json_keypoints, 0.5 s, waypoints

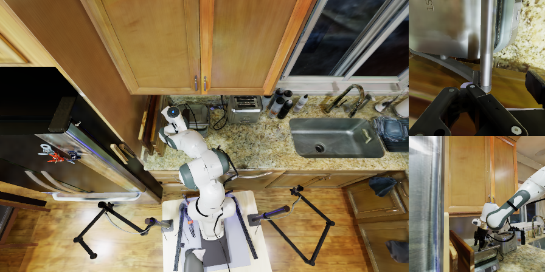R 622 174 249, 35 9 -93, -93 13 -33, 54. Camera -121 54 1436, 46 -6 -89, -14 -99 0
{"arm": {"points": [580.1, 163.0, 361.4, 656.5, 168.9, 261.8, 587.1, 178.7, 236.9]}}

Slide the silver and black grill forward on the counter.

{"arm": {"points": [602.1, 176.9, 347.0, 679.7, 182.8, 248.4, 610.4, 192.9, 222.7]}}
